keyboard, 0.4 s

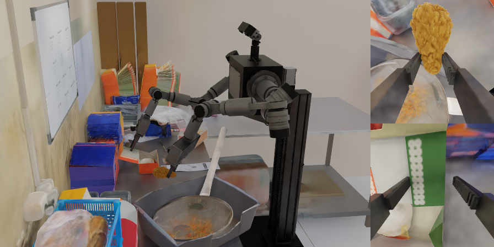R -280 805 1842, -45 87 -20, -14 15 98, 63. L -55 700 1349, -36 91 22, 46 -3 89, 30. Camera 885, 0 34 94, 100 0 0

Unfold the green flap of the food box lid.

R> a2 f1 i5 e1 l1 L> x30
